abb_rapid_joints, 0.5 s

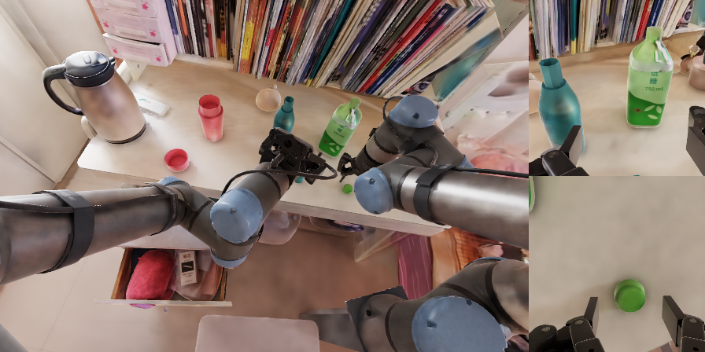R joints -78 -90 -140 -41 90 61, 372 -438 37, 0 0 -100, -77 -64 0, 56. L joints -136 -128 -107 33 89 -1, 435 -265 184, 63 -68 -37, -73 -68 1, 88. Camera 114 -38 655, 47 -20 -86, -24 -97 10
T_ROB_R: MoveAbsJ [-77.6,-89.6,-139.7,-40.5,89.9,61.5], vmax, fine, tool0;
T_ROB_R: g_MoveTo 56.4;
T_ROB_L: MoveAbsJ [-136.1,-127.8,-107.2,33.1,89.2,-1.1], vmax, fine, tool0;
T_ROB_L: g_MoveTo 87.6;

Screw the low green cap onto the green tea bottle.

T_ROB_R: MoveAbsJ [-77.7,-92.9,-141.1,-35.7,89.9,61.3], vmax, fine, tool0;
T_ROB_R: g_MoveTo 16.7;
